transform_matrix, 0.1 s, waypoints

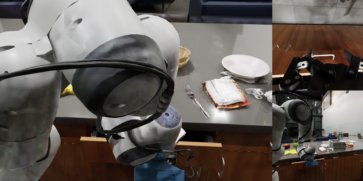R 399 -18 -53, 20 28 -94, -64 76 9, 88. Camera -80 -388 688, 61 54 -58, 67 -74 0
matrix: -0.741 -0.642 0.197 0.399 -0.586 0.762 0.277 -0.018 -0.328 0.090 -0.940 -0.053; gripper: 0.088

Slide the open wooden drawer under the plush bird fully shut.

matrix: -0.747 -0.636 0.197 0.400 -0.581 0.767 0.273 -0.017 -0.324 0.089 -0.942 -0.069; gripper: 0.048
